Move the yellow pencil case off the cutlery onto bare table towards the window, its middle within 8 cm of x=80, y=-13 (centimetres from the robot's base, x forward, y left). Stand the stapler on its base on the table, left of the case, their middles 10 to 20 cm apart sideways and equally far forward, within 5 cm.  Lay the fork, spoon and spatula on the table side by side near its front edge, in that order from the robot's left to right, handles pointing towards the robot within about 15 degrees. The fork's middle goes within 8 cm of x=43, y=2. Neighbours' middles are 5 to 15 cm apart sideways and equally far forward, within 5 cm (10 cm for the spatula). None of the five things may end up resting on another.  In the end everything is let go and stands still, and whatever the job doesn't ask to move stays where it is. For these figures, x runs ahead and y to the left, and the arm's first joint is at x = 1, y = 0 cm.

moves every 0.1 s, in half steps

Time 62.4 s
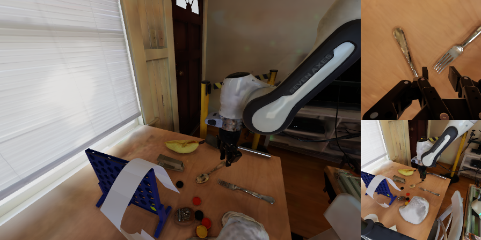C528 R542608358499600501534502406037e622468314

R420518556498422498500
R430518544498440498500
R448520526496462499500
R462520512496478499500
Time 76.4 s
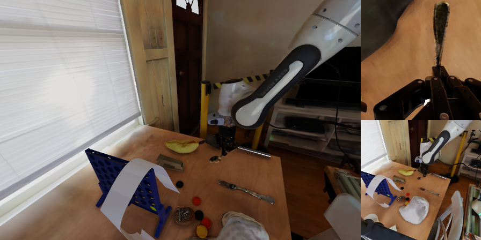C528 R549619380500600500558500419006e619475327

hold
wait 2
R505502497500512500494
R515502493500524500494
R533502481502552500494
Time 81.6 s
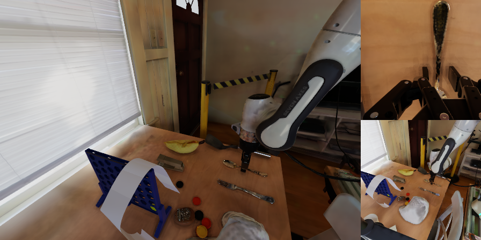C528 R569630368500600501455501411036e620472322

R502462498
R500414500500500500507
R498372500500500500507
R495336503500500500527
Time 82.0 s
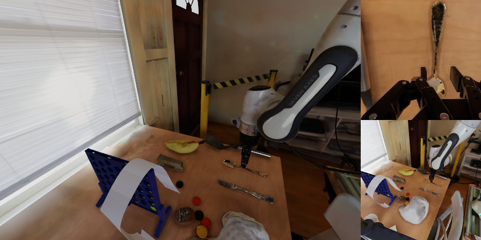C528 R568620368500600501455501410042e626468317

R490316502500500500521
R488314503500500500538
R483320506498500500530
R485356507498500500529
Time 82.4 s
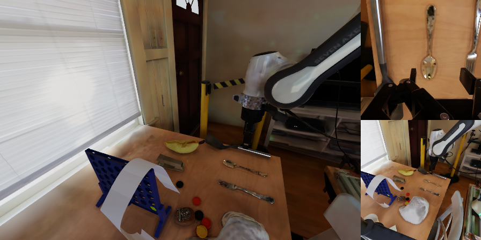C528 R566593369499600501455501411072e641460306

R485392507498500500520
R489442506500500498511
R491476506
R491496504
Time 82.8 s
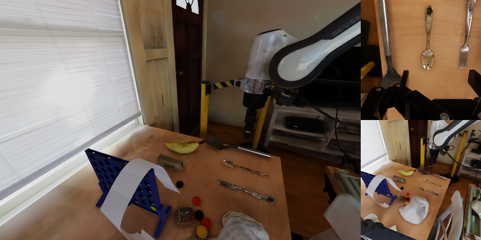C528 R566582369499600501455501411088e647459302

R491504504
R491502506
R491502506
R489502506
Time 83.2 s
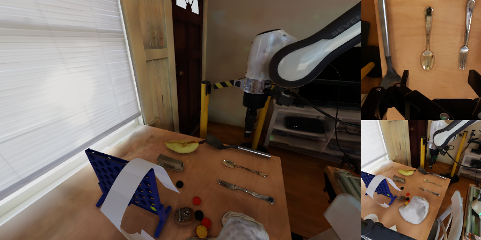C528 R566582369499600501455501411088e647459302

R490504508
R491504506
R495504505
hold
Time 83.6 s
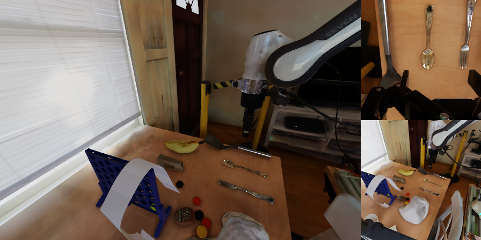C528 R565583370500600501455501411088e645459303

hold
hold
hold
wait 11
R503500497
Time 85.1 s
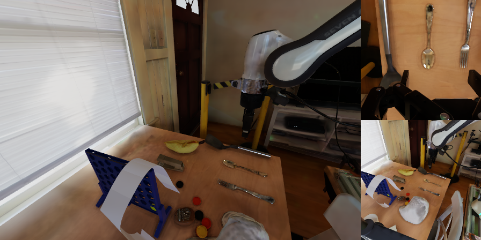C528 R565582370500600501455501411088e645459303

R503502497
R503502497
R502502498
R502502498
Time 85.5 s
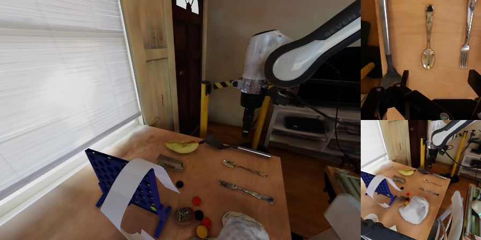C528 R565582370500600501455501411088e645459303

done
